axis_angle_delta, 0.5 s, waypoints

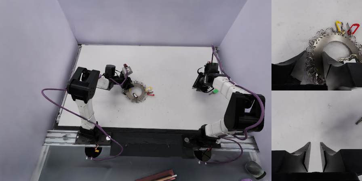R 318 -312 75, 49 -4 -87, -40 -90 -18, 26. L 375 104 34, 37 -83 -42, -89 -44 9, 43. Camera -186 41 880, 51 3 -86, 3 -100 -2

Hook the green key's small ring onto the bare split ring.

right position: 0.3 -8.9 -0.9; rotation: -0.27 0.17 -0.95 28.6; gripper: 2.5
left position: -0.3 0.4 -1.1; rotation: 0.74 0.48 0.47 2.1; gripper: 3.2
